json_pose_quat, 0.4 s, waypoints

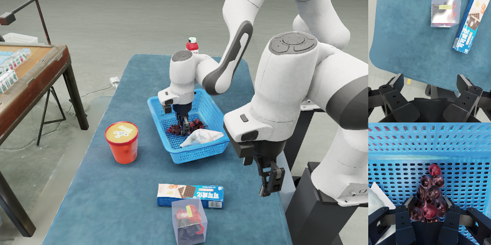R 534 31 24, 0 0 -100, 36 -93 0, 44. L 333 457 263, 0 0 -100, 30 -96 0, 85. Camera 474 871 765, 5 -76 -64, -100 -7 1
{"right": {"position": [0.534, 0.031, 0.024], "rotation": [0.001, 0.983, 0.182, -0.001], "gripper": 0.044}, "left": {"position": [0.333, 0.457, 0.263], "rotation": [0.001, -0.989, -0.150, 0.000], "gripper": 0.085}}

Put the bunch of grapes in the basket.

{"right": {"position": [0.532, 0.030, 0.026], "rotation": [0.000, 0.983, 0.183, -0.002], "gripper": 0.015}}
